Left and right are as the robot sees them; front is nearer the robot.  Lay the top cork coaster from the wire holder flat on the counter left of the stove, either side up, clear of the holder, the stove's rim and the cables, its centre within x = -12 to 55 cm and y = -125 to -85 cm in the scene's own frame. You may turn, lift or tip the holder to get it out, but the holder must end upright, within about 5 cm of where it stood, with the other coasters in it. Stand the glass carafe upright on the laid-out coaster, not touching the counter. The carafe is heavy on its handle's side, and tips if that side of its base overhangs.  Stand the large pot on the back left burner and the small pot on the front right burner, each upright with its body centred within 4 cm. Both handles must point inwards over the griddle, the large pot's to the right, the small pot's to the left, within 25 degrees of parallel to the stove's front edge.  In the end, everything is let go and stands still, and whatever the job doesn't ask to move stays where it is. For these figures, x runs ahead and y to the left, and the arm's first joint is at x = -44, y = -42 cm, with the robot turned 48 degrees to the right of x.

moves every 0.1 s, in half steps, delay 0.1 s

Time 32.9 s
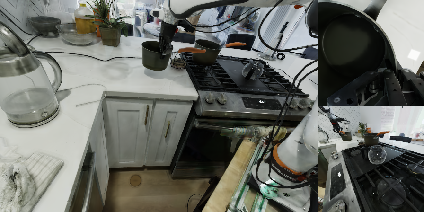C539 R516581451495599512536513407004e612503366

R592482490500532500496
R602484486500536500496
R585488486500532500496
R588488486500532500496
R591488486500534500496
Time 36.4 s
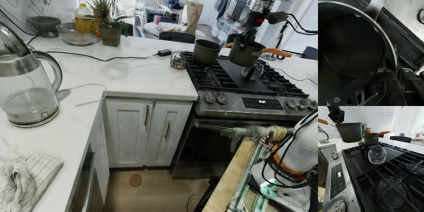C539 R621560458507600507423509437004e646490337

R583482513503532492496
R586482516501534490496
R596482517500538492496
R579486517500532492496
R582490520500532492496
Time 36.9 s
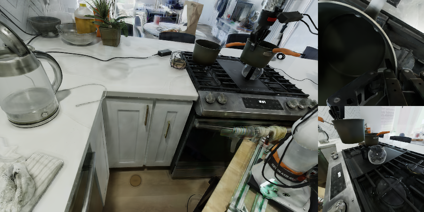C539 R634557459507600506414509450004e647490336

R585492525499536490496
R596494528499540490496
R578496527499532490496
R581500530497532489496
R583502532497534489496
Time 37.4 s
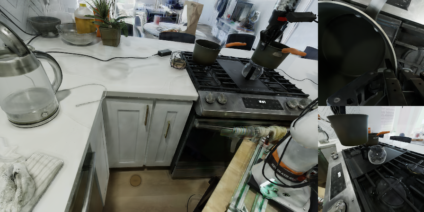C539 R648556461507600505406509466004e648490338

R592504535497540489496
R602508540497542489496
R605512542497544489496
R603516544496544490496
R599522548496544490496
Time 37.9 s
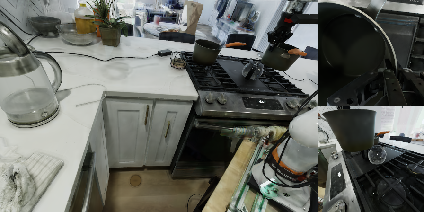C539 R666557465509600503401509489004e648491344

R595528552496544490496
R591532554496544493496
R585538559497542494496
R582544562497542494496
R581548566499542493496
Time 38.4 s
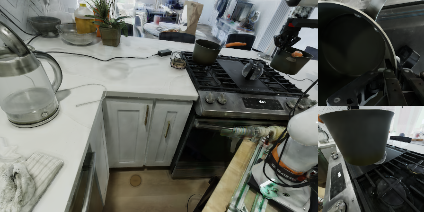C539 R681562470510599498401511510004e647492354

R561540558500534494496
R561542561500532494496
R564546564500534494496
R572552566501538493496
R564544558500532492496
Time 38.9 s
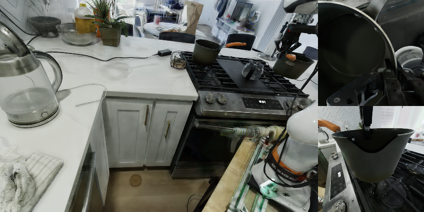C539 R692569477509599495405510528004e647496366

R566550561500532492496
R568550562500534492496
R572552564501536493496
R559544554501530493496
R554546548499526493496
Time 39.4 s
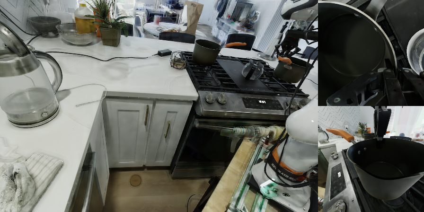C539 R703578485508599494412510546004e649502378

R542546542499522493496
R535542538499520493496
R527542530499514493496
R521540524499512493496
R516536518501508493496
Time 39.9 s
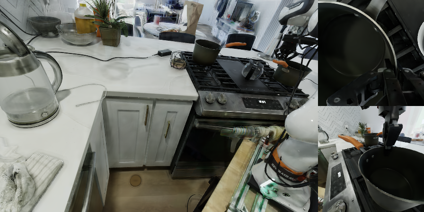C539 R708584488508599492415511552004e650507385

R513532516501508493496
R511530514501508493496
R510532510500508494496
R508534508501508496496
R508534506501506496496
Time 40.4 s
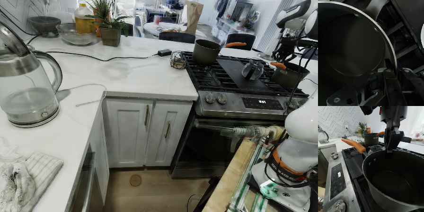C539 R708588490509599492416512553004e651508387

R508528506501506496496
R507522504500506494496
R507518504500506494496
R507516504500506494496
R507516504500506494496
R507516504501506496496
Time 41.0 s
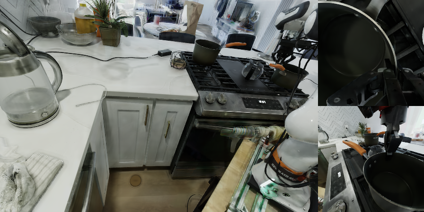C539 R709590490509599492416512553004e651509387

R506514503499506496496
R504510501
R503504500
hold
hold
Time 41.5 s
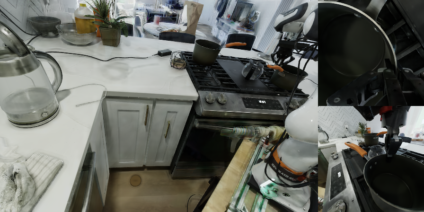C539 R709592490510599492418512556004e651509388

hold
hold
hold
hold
hold
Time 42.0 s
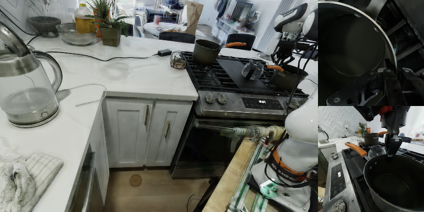C539 R709592490511599492418513556004e650509388

hold
hold
R500498500500500500540
R500498500500500500540
R499500499501500501538
R496506496500500503528
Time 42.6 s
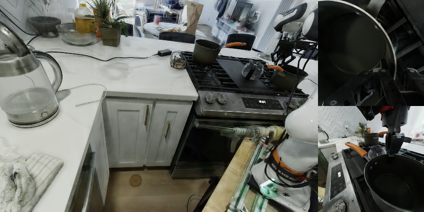C539 R710591491512599492418514555020e650510388

R496510493500500503519
R496510493500500503509
R496510493
R496508496
R497504497
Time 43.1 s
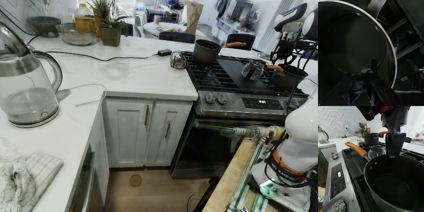C539 R710592491512599492418514555044e650509388

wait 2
R497498503
R497498503
R493468504
R490438507
R459418507501490501487
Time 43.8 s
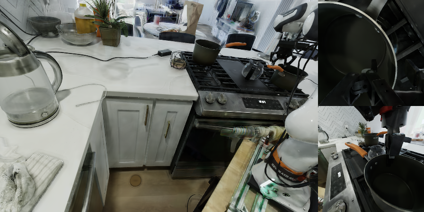C539 R710591491511599492418513556043e650509388

R426408506500480503487
R404426503497472503490
R395446500496468501500
R400464493496466499500
R434482487494474497500
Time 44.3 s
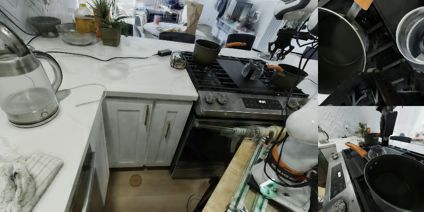C539 R696578494509600498412509546030e647505383

R436488482494474497500
R434490482494472497500
R421488486497468497500
R439488487499474496500
R435490489499472496500
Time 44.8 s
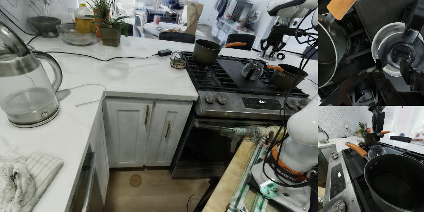C539 R681575494508600498406508533030e644502378

R432492489500470497500
R421496492501466496500
R442496493501472496500
R438498492501472496500
R435500492501470496500
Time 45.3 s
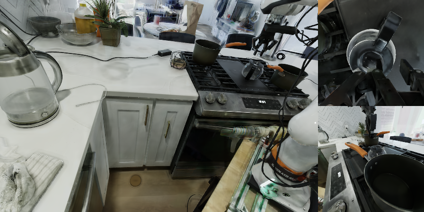C539 R666574493507600500402507518030e642500374

R424500492501468496500
R442500493501474496500
R439502493501472496500
R436502493501470496500
R425504493501468496500
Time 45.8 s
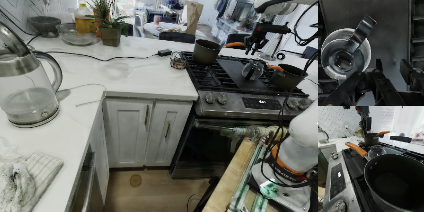C539 R652575492506600502400506503030e640498371

R443502494501474496500
R441504494503472494500
R438506494504470496500
R426508494504468496500
R445504493501474496500
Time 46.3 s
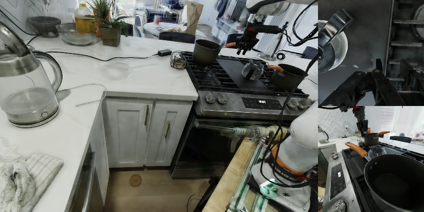C539 R636577491504600504401504485030e638497369

R441506494501474496500
R438506494503472497500
R425508496503468497500
R443506497503474497500
R438506497503474497500
